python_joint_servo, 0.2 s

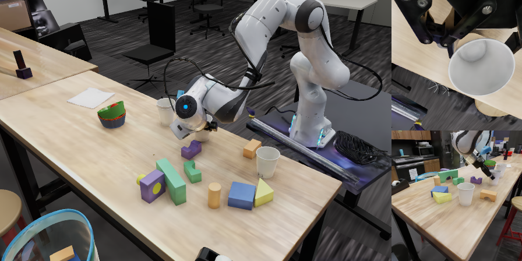R joints -5 24 -1 -108 -32 95 -31, 461 -180 54, -57 -48 -67, 64 -77 1, 76. Camera 1161 683 745, -52 -67 -53, -79 62 0
arm.servo_j([-0.079, 0.413, -0.013, -1.887, -0.560, 1.659, -0.540])
arm.gripper.move(0.076)

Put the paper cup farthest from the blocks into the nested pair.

arm.servo_j([-0.079, 0.382, -0.011, -1.881, -0.552, 1.611, -0.561])
arm.gripper.move(0.075)
